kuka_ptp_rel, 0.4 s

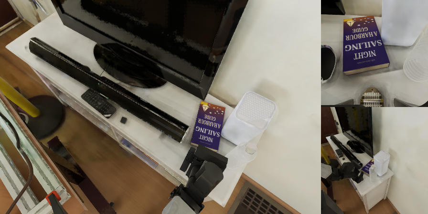R joints -8 90 31 20 -13 -10, 363 -22 25, 79 11 -60, 14 -99 0, 73. Camera 145 20 777, 38 25 -89, 58 -81 2

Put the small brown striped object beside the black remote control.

PTP_REL {A1 0.01, A2 0.12, A3 -0.16, A4 0.39, A5 0.00, A6 0.04}
GRIP(74.0)
